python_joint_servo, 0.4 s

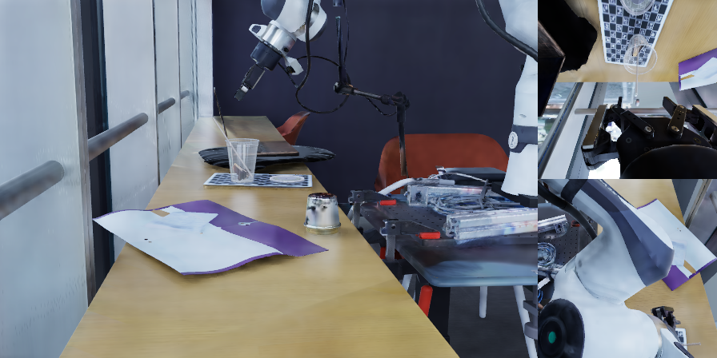R joints -46 31 8 -98 39 151 -72, 627 -452 243, 57 2 -82, -1 100 1, 87. Camera 625 1153 323, -5 -98 -19, -100 5 0
arm.servo_j([-0.802, 0.542, 0.140, -1.714, 0.688, 2.642, -1.261])
arm.gripper.move(0.087)

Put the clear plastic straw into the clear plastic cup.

finish()
